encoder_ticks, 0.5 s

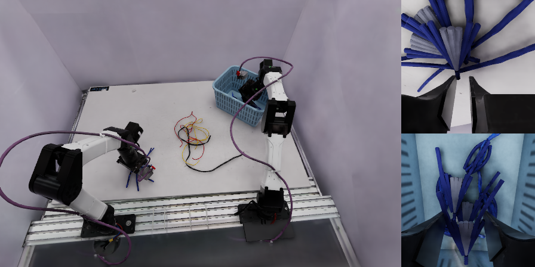R joints -10 147 140 -65 -29 -53, 548 -344 63, 36 43 -83, 74 -67 -3, 52. L joints -21 91 51 -52 0 106, 250 243 27, -3 1 -100, -79 61 3, 20. Camera -186 -46 864, 57 -4 -82, -8 -100 -1
1935,3718,3638,1313,1714,1449,52,1808,3082,2631,1457,2049,3255,20

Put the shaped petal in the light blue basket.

1940,3746,3657,1316,1739,1448,45,1802,3079,2624,1472,2046,3254,21
